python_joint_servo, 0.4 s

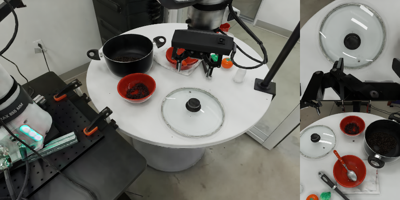R joints -14 18 -14 -130 7 148 -57, 468 -252 194, -2 0 -100, -42 91 1, 88. Camera 60 -468 576, 46 47 -75, 69 -72 -3
arm.servo_j([-0.237, 0.313, -0.250, -2.277, 0.115, 2.580, -0.994])
arm.gripper.move(0.088)

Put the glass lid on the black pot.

arm.servo_j([-0.276, 0.393, -0.230, -2.214, 0.163, 2.610, -1.064])
